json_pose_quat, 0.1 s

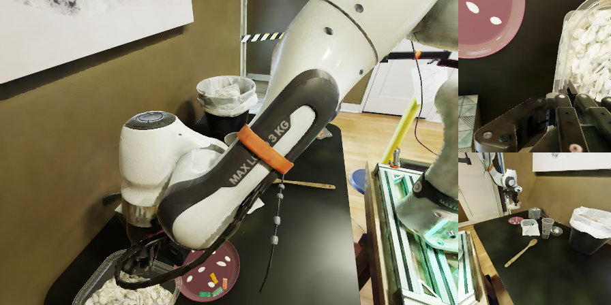R 610 422 170, 15 21 -97, -6 98 21, 5. Camera 344 561 650, 33 -73 -60, -92 -39 -4
{"arm": {"position": [0.610, 0.422, 0.170], "rotation": [0.075, -0.021, 0.991, 0.105], "gripper": 0.005}}

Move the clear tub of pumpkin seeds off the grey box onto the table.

{"arm": {"position": [0.617, 0.433, 0.113], "rotation": [0.089, -0.009, 0.990, 0.105], "gripper": 0.000}}
